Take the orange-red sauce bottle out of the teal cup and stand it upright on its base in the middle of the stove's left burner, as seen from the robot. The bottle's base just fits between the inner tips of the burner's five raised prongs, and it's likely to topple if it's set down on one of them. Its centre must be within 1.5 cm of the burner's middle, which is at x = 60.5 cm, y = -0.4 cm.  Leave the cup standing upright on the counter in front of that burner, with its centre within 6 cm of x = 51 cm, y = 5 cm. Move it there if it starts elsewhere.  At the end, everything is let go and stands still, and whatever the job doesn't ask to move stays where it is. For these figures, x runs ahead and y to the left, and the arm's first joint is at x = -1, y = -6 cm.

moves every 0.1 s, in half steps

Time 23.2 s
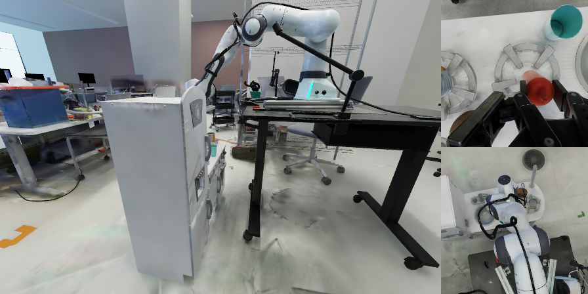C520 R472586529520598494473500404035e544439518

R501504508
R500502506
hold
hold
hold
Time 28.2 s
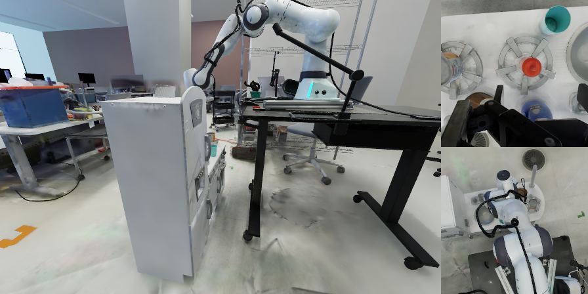C520 R469571530518598495475500403088e544427518

R543460493500502494500
R538476493500502494500
R534482494498502494500
R528482495
R524480496
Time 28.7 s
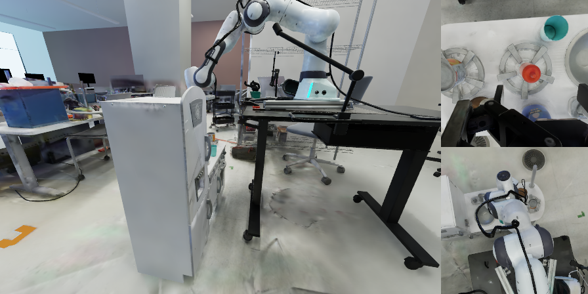C520 R472569529519598495475500403088e545423518

R521480498
R516484497
R512490497
R508498499
R504504498
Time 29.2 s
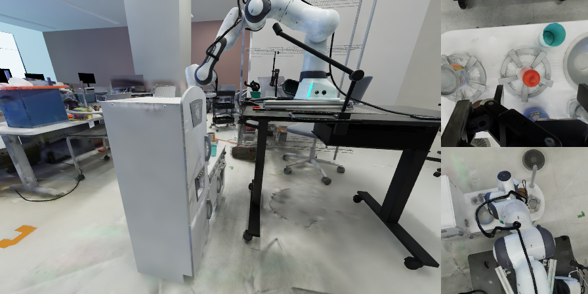C520 R474566529520598494474500403088e546420519

R500506500
R496506500
R494504500
R494504500
R494504500
R494504500
R494504500
R494504500
R494504500
R496504500
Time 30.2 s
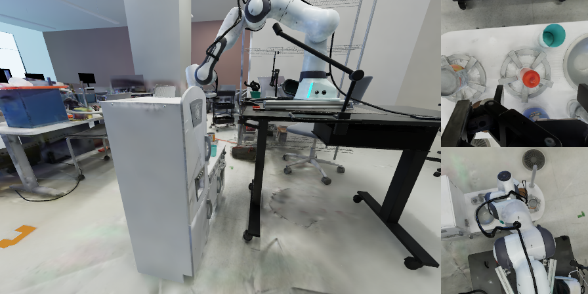C520 R474566529520598494474500403088e546420519

R497506499
R498506501
R500506500
hold
hold
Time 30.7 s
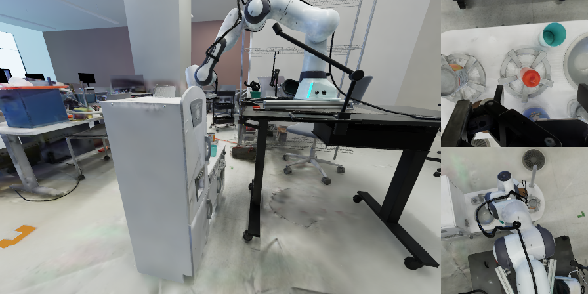C520 R474567529520598494474500403088e546420519

hold
hold
hold
hold
hold
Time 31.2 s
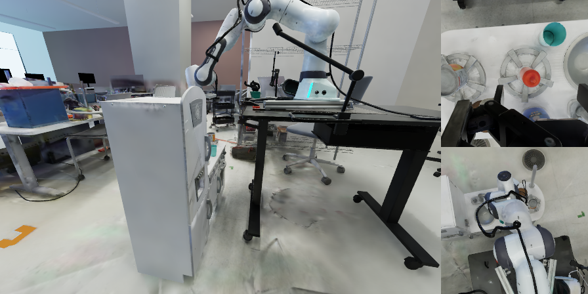C520 R474567529520598494474500403088e546421519

hold
hold
hold
hold
hold
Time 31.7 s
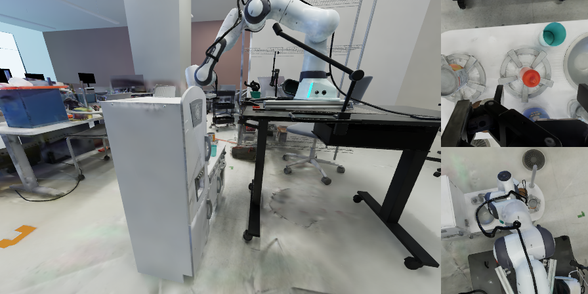C520 R474567529520598494474500403088e546421519

hold
hold
hold
hold
hold
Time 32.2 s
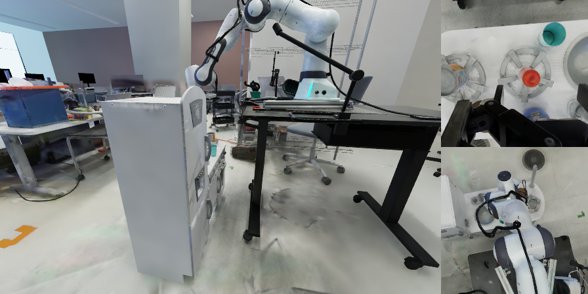C520 R474567529520598494474500404088e546421519

done
